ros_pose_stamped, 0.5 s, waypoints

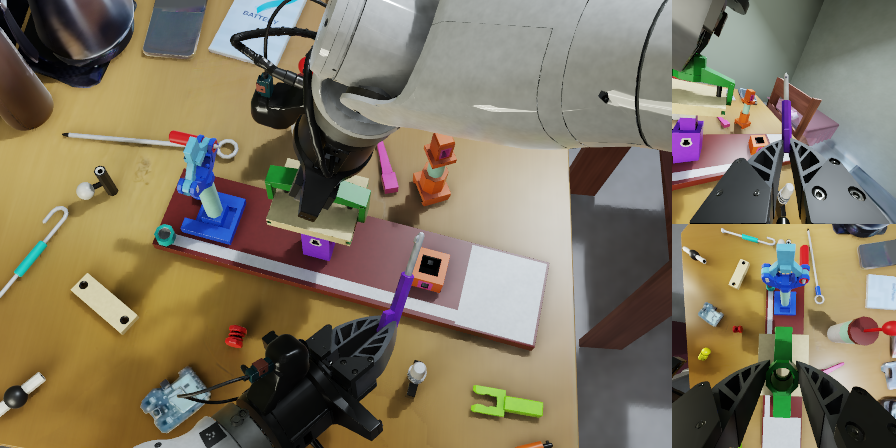R 421 96 190, 5 26 -96, 99 -17 1, 32. L 287 13 154, 73 -65 -21, -56 -74 37, 12. Camera 92 42 834, 40 4 -91, 11 -99 0
right_pose: {position: {x: 0.4209, y: 0.0964, z: 0.1898}, orientation: {x: -0.757, y: -0.639, z: -0.106, w: 0.084}}
right_gripper: {position: 0.0319}
left_pose: {position: {x: 0.2869, y: 0.0131, z: 0.1538}, orientation: {x: 0.766, y: -0.130, z: 0.533, w: 0.335}}
left_gripper: {position: 0.0116}

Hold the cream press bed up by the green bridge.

right_pose: {position: {x: 0.4206, y: 0.0956, z: 0.1995}, orientation: {x: -0.757, y: -0.640, z: -0.104, w: 0.081}}
right_gripper: {position: 0.0000}
left_pose: {position: {x: 0.2868, y: 0.0130, z: 0.1539}, orientation: {x: 0.766, y: -0.130, z: 0.533, w: 0.335}}
left_gripper: {position: 0.0000}
